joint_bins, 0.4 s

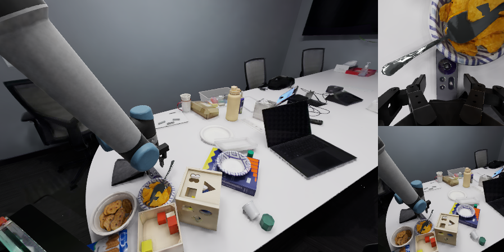R joints -198 -59 129 -160 -90 96, 474 -14 66, 0 0 -100, -91 41 0, 60. Camera 122 -370 581, 76 37 -53, 42 -91 -4

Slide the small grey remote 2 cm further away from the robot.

130 143 126 115 129 132 180
